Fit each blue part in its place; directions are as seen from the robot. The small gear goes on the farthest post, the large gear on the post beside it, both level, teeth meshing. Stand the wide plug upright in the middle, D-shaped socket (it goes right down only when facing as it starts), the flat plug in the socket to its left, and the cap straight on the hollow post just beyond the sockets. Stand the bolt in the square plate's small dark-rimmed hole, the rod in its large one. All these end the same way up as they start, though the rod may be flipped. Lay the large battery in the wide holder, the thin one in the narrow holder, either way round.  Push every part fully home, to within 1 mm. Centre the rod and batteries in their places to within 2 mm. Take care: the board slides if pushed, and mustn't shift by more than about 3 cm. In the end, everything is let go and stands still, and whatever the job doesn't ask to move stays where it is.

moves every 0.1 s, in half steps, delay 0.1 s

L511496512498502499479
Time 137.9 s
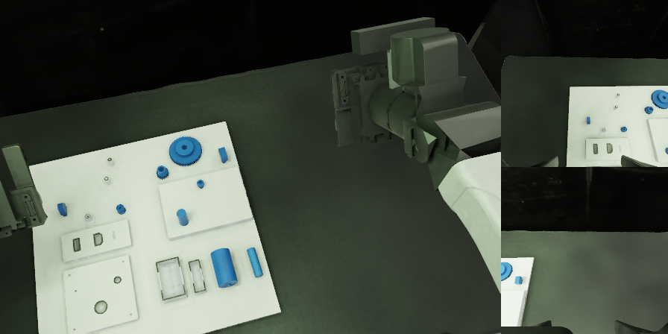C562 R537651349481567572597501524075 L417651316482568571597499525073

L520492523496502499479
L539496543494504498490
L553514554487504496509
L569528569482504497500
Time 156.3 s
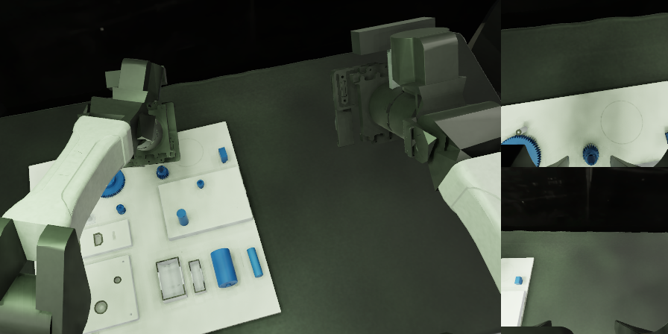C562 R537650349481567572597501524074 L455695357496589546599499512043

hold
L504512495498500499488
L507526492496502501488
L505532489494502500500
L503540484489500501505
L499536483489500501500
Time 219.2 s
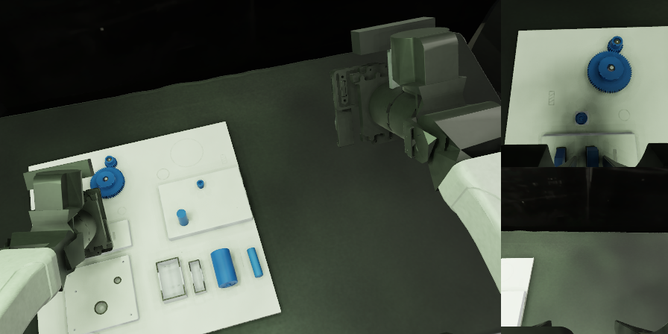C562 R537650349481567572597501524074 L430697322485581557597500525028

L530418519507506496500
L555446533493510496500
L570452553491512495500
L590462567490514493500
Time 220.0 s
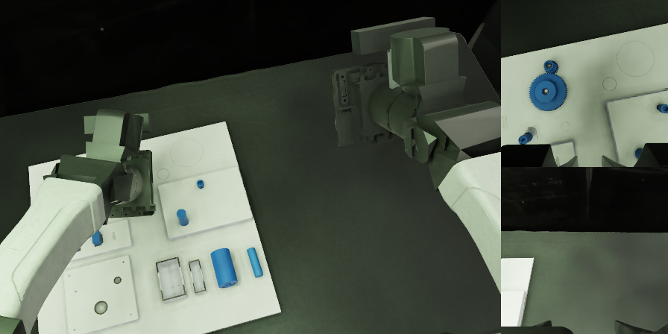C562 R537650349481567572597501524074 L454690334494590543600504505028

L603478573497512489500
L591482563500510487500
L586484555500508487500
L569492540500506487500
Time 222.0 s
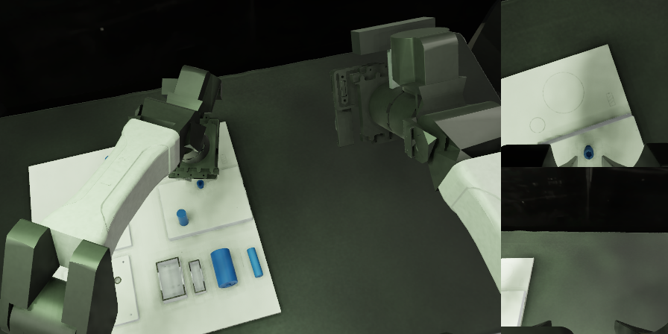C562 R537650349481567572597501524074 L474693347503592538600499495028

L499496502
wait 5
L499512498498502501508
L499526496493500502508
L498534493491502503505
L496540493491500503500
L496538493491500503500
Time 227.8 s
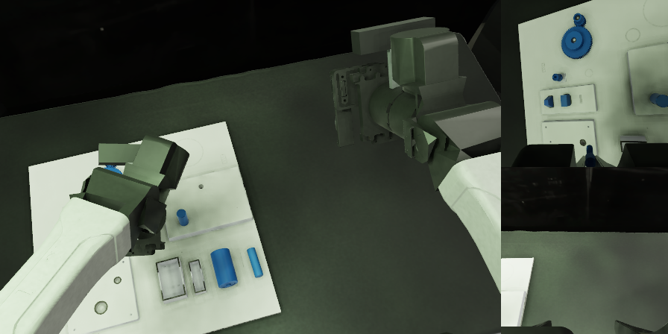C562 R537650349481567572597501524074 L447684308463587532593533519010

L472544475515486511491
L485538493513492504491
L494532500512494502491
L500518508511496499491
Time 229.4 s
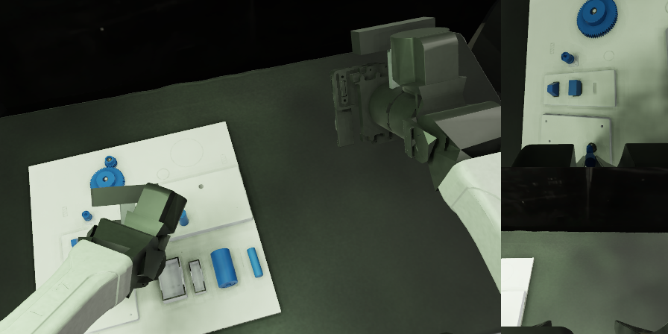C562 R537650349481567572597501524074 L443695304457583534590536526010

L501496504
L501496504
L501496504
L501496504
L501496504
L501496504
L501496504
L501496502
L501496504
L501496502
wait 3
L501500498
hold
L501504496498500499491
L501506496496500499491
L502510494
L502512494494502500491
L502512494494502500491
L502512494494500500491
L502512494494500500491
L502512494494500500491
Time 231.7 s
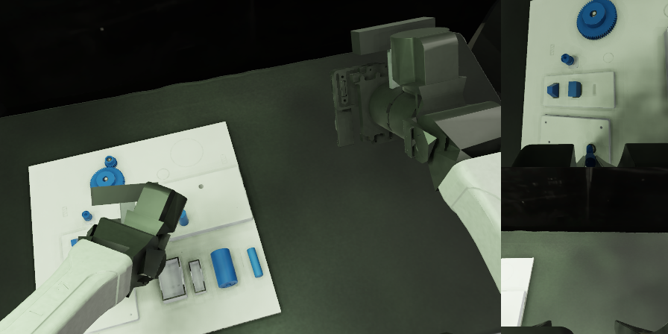C562 R537650349481567572597501524074 L443695304457583534590536526010

L502512494
L501508496
L501504496
hold
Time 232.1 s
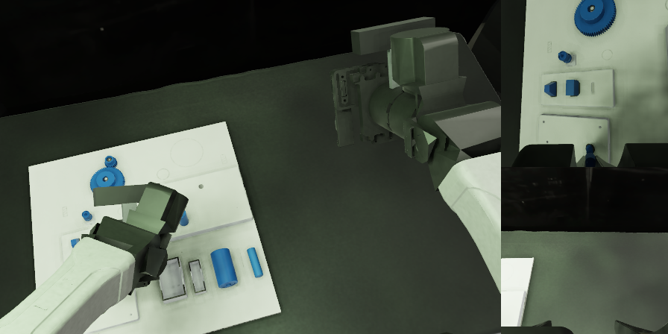C562 R537650349481567572597501524074 L443697304457584533590536525010

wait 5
L511504497498500493491
L522508496497502489491
L525512495496502486491
L525514495495504484491
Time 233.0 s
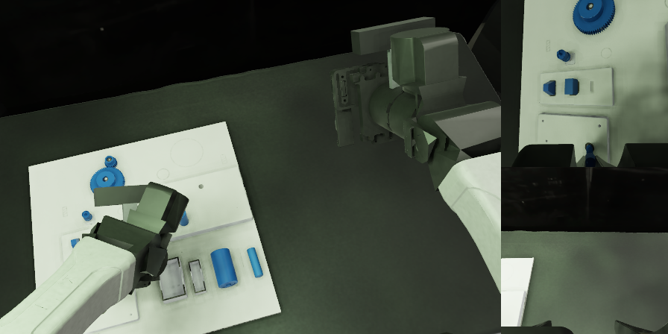C562 R537650349481567572597501524075 L443697303457584532590536525010

L525514495494504477491
L523514492492504470491
L523514492490504464491
L524514491489504459491
L524512489490504457491
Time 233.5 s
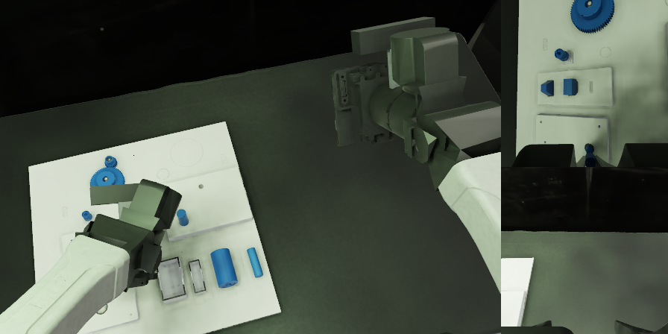C562 R537650349481567572597501524074 L443697304463588530592531524010

L524512489491504455491
L524510489490506457491
L523510486490506457491
L522510488490506457491
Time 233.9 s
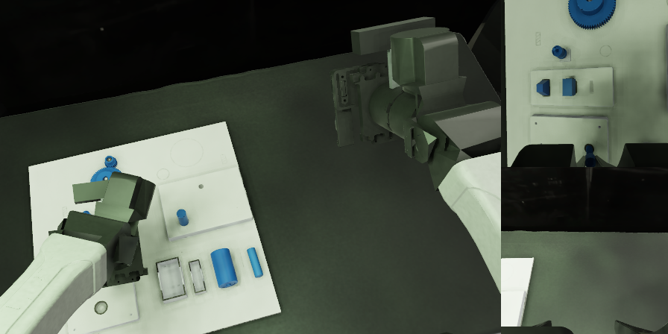C562 R537650349481567572597501524074 L442697304475593527595518525010

L521508487489506459491
L518508489493504462491
L517506491493504467491
L508508494496504478491
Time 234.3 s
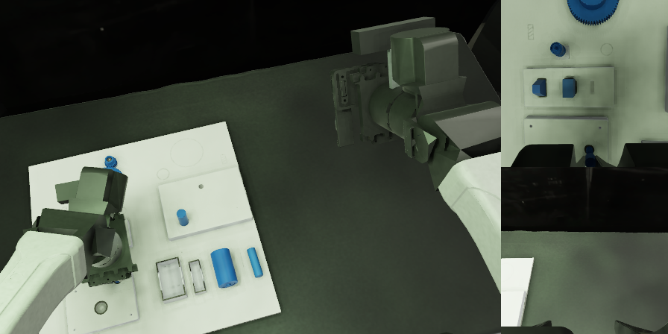C562 R537650349481567572597501524074 L442697304487596525596506526010

L500510500498504487491
L501510498499504491491
L501510498499504491491
L501508498500502494491
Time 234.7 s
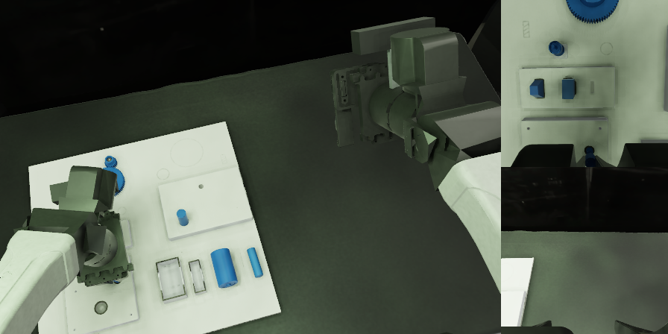C562 R537650349481567572597501524074 L442698304491597524597503525010

L501508498500502494491
L501508498
L501508498
L501508496
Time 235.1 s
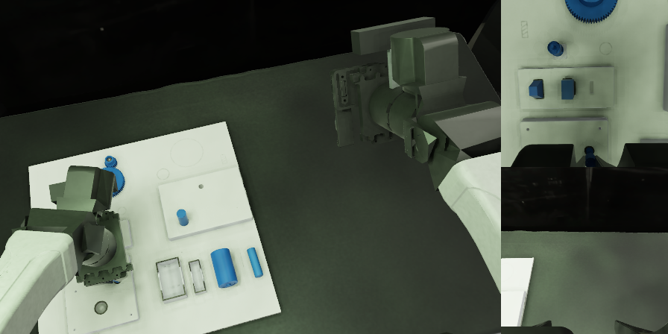C562 R537650349481567572597501524074 L442698304493597524597501525010

L501508496
L501506496
L501504496
L501502496
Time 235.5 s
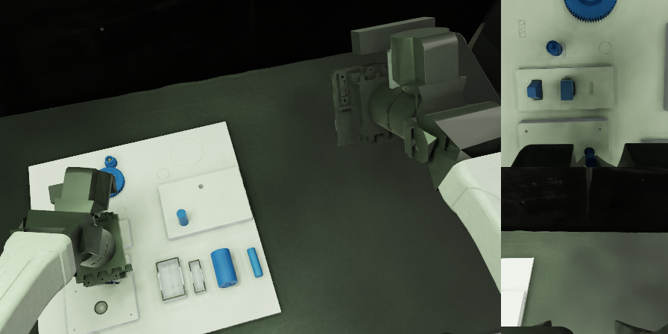C562 R537650349481567572597501524074 L442699304493597524597500524010

hold
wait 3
L501498498500500500531
L500496500500500500531
L500456508517500499526
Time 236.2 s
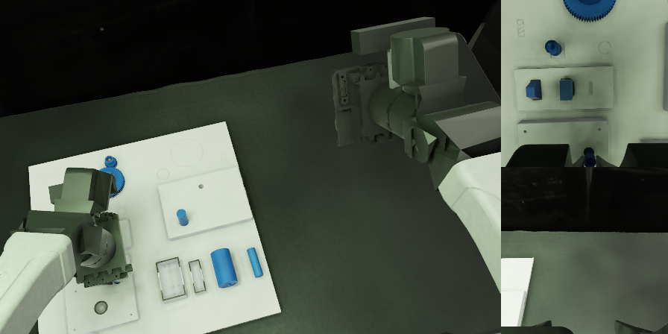C562 R537650349481567572597501524074 L443699304496597524597498524035

L494416519535500502505
L501408525528498504500
L508424528511498505500
L523450541498496508500
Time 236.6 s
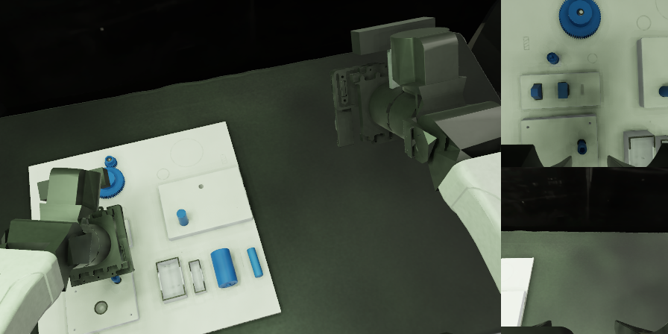C562 R537650349481567572597501524074 L444689305498594533597494523041

L541460558498496508500
L554466575504494507500
L560470585508490509500
L559474587514488510500
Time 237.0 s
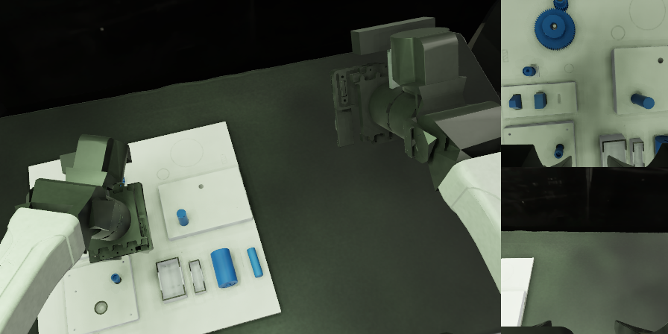C562 R537650349481567572597501524074 L456686316500595531597493521041

L556478584518488510500
L546482575518488510500
L540482575518488510500
L529488563516488509500
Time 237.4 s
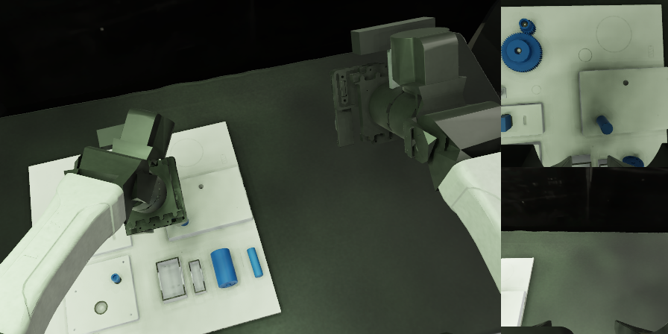C562 R537650349481567572597501524075 L465686325499594535597493523041

L521494555516490509500
L507500538514490510500
L499500529512492510500
L495494524510492509500
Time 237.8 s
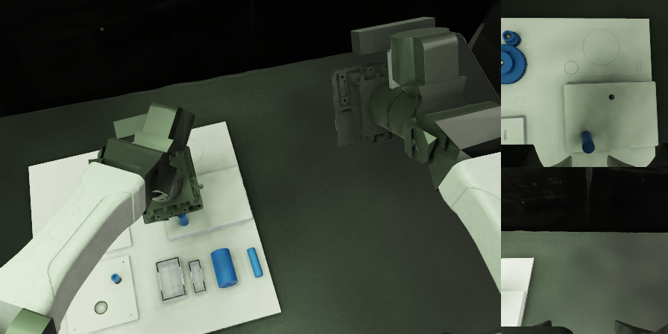C562 R537650349481567572597501524074 L468688329499593538597492524041

L491494516507494511500
L492494514505494510500
L492494512505494510500
L492494512505496510500
L492494512505496510500
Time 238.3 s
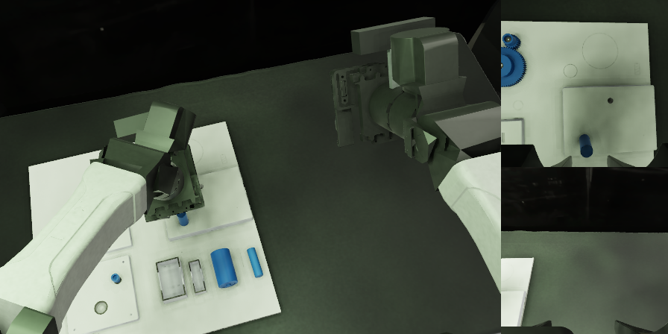C562 R537650349481567572597501524074 L468688330497592539597493525041

L494492513506496508500
L496492511505496506500
L499490510
L500492506
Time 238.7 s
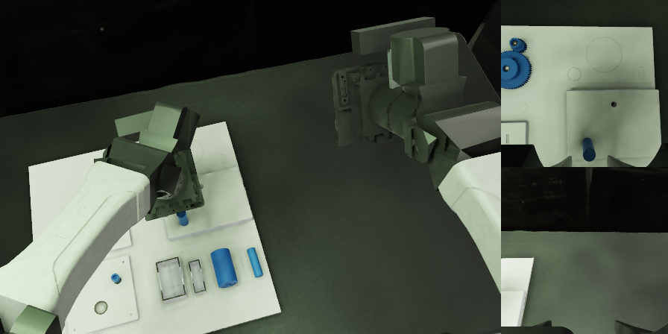C562 R537650349481567572597501524074 L467687331493591541596495526041

hold
hold
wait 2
L502522494494502500500
L503544490487502502500
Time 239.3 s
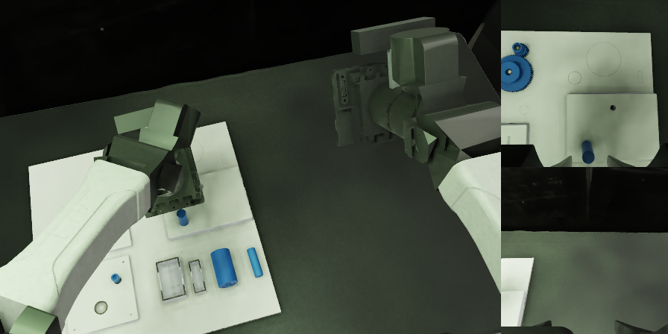C562 R537650349481567572597501524074 L467687332493591541596496527041

L504552489484502504500
L504546489487502502500
L502526492491502501500
L500514494
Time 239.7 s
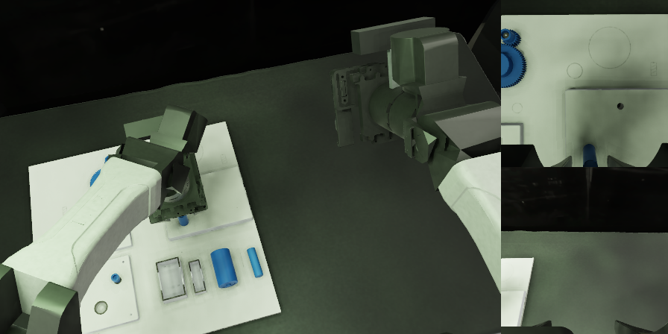C562 R537650349481567572597501524074 L467695330491594534596500526041

L499508496
L501504496
L501504496
L501504496
L501504496
L501504496
L501504496
L499504496
L499504496
L499504496
L499504496
L499504498
L499504498
L499504498
L499504498
L499504498
hold
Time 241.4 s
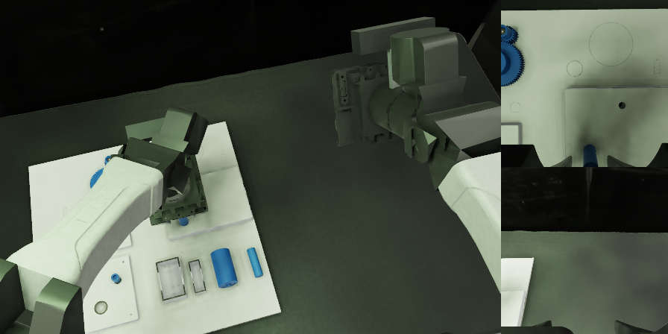C562 R537650349481567572597501524074 L467696330491594533596500526041

hold
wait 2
L498500499500500500460
L500500500500500500460
L500500500500500500475
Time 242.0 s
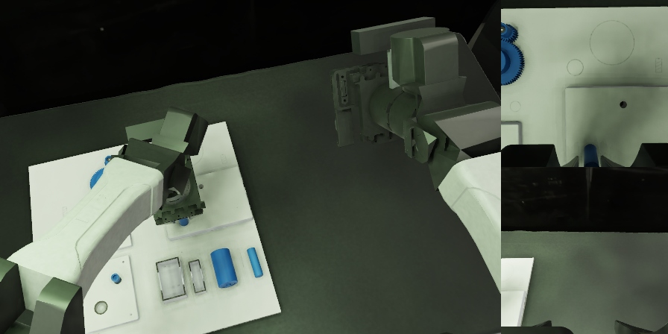C562 R537650349481567572597501524074 L467696330491594533597500526013

L500498500500500500487
L500498500500500500487
L500498500500500500487
L500456506512500495490
L503414511523500492490
L492400498518500495490
L482394482510500501490
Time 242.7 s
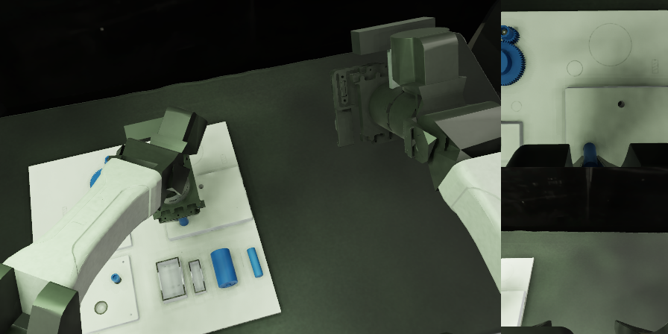C562 R537650349481567572597501524074 L467691329492593536596498526013

L469418465504500507490
L459436464503498511490
L437446445503498518490
L419460423501498523490
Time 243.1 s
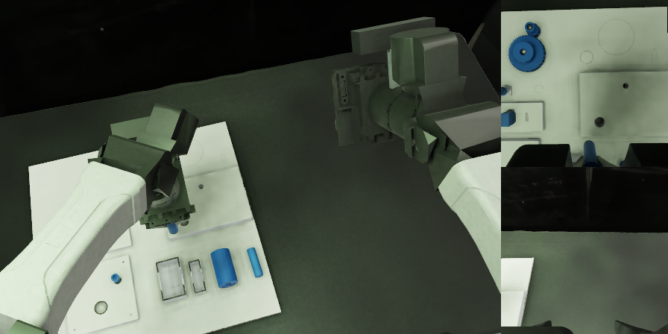C562 R537650349481567572597501524074 L462683319487594531597505525013

L405474406503500526490
L396482403506498529490
L400490411506498527490
L406496423509498526490
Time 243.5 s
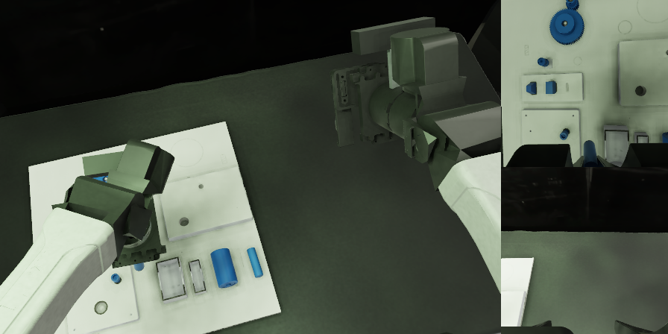C562 R537650349481567572597501524074 L450683303477593529596516524013

L423510443508498521490
L435520453509498519490
L456526474506500514490
L468528488505498510490
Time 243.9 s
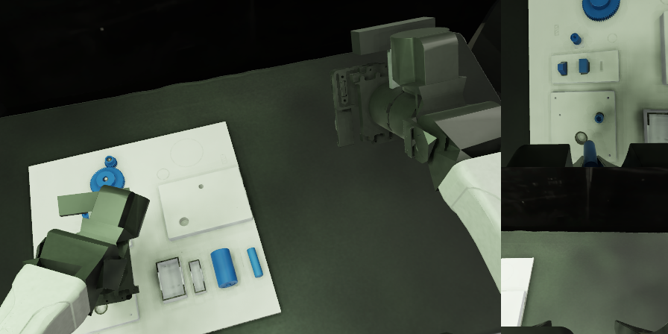C562 R537650349481567572597501524074 L441689293470591530594524524013

L479520502506498506490
L481512500507498504490
L483502501505498504490
L485494502505498504490
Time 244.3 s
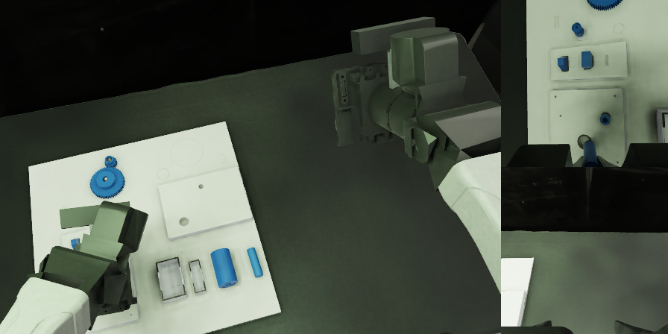C562 R537650349481567572597501524075 L440693293469590531594524523013

L488490505505496504490
L488490505505496504490
L488490505505496504490
L488490505505496504490
L490490505506496502490
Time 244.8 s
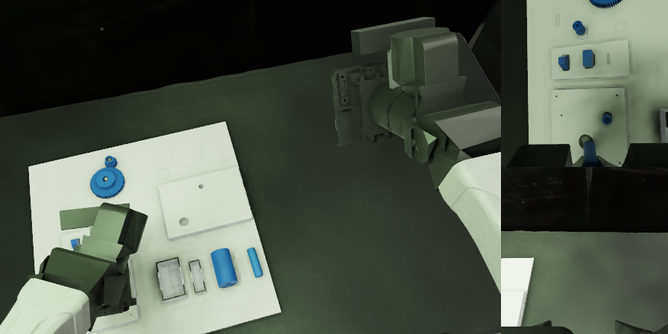C562 R537650349481567572597501524075 L439693293468590531594525524013

L493490504
L497492503
L499496504
hold
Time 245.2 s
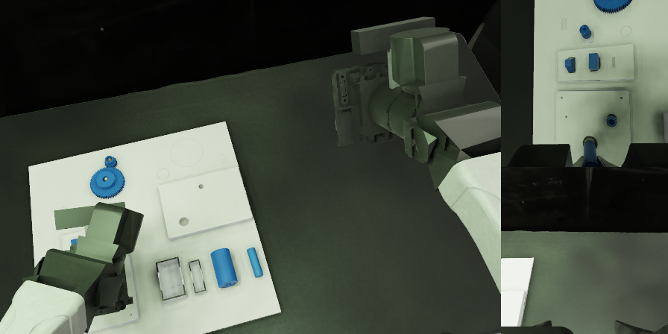C562 R537650349481567572597501524075 L438692293467589532593525525013

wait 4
L497500503499500502490
L498504501
L498506499498500501490
L499510498495500503490
L499516496491500501490
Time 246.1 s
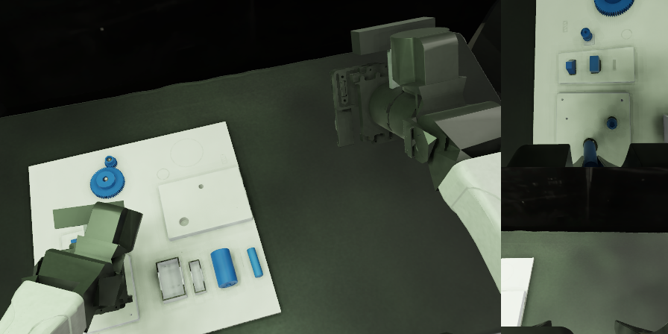C562 R537650349481567572597501524075 L438692294467589533593525526013

L499514496491500501490
L499512496493500502490
L501508498
L501508498
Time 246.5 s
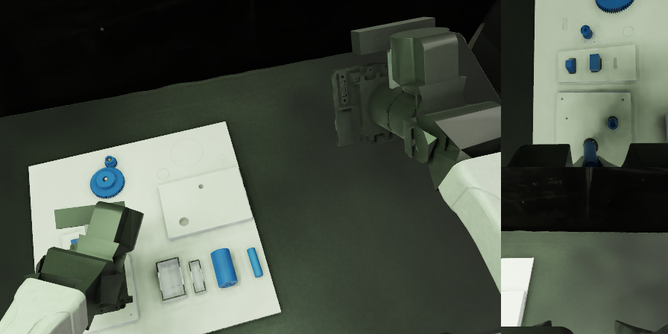C562 R537650349481567572597501524075 L438693294467589531593526526013

L501508498
L501508496
L501506498
hold
hold
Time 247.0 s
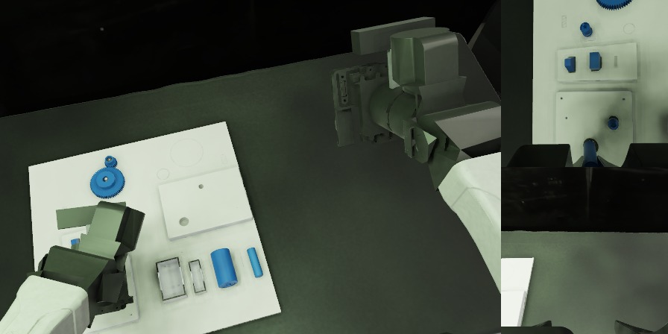C562 R537650349481567572597501524075 L438694293466589530593527525013

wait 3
L513502500500502494490
L526506497497502489490
L525508499498502487490
L523508499498502487490
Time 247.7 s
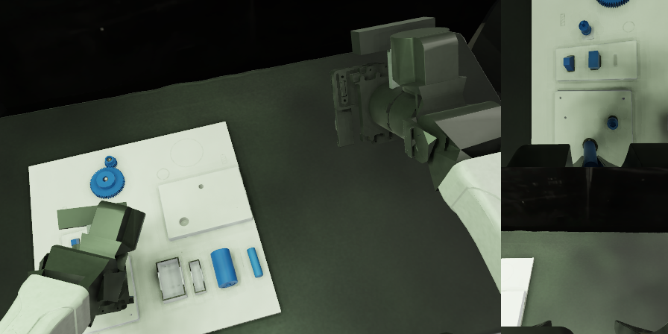C562 R537650349481567572597501524075 L438694293467590529593526525013

L521508498499504483490
L520510498500504479490
L520510496501504475490
L521510494501504471490
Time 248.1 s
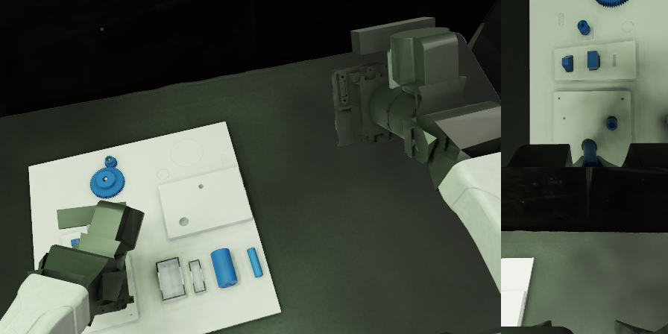C562 R537650349481567572597501524075 L438695293468590529594524525013

L521506492503506470490
L521506492504506468490
L519506491504506468490
L520504489501508469490
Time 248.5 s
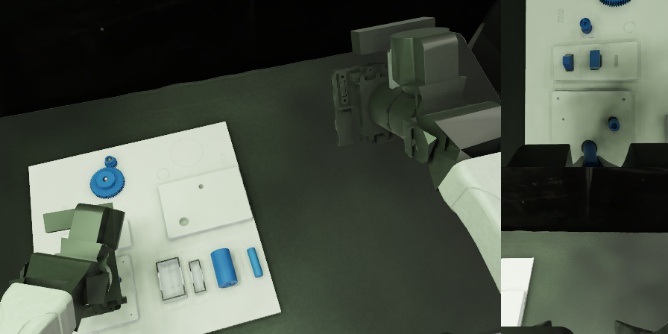C562 R537650349481567572597501524075 L437695293477592531595515527013

L520504489502508471490
L518504489502508471490
L516504488502506473490
L514504488501506475490
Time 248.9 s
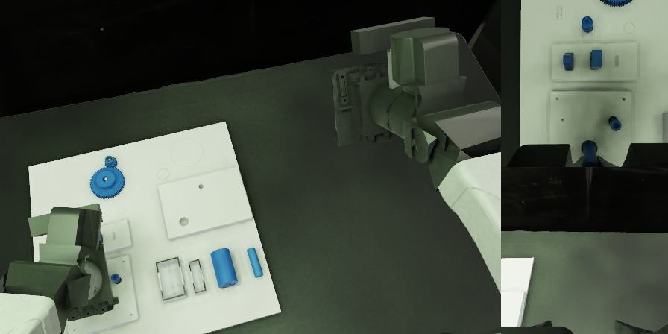C562 R537650349481567572597501524075 L437696293485594532596505528013

L507504492503506484490
L499502496504504493490
L499502498503504497490
hold
